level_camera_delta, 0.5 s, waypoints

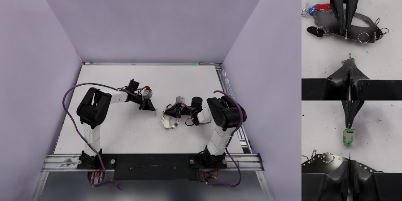R 105 803 400, -98 13 15, 15 0 99, 2. L 21 786 413, 92 27 -27, -24 -16 -96, 2. Camera 854, 0 86 52, 100 0 0

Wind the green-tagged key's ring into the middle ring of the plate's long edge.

R500507499499499500498 L520517503503499500498
